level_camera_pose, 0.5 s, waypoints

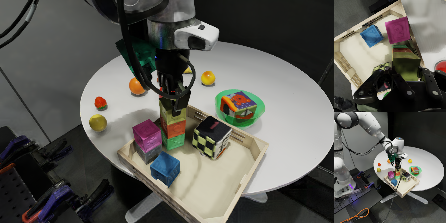R 4 313 374, 0 100 0, -38 0 92, 48. Camera 461, -2 66 75, 100 2 0
R501578344500600500462500592048

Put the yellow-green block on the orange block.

R501578343500600500462500593080
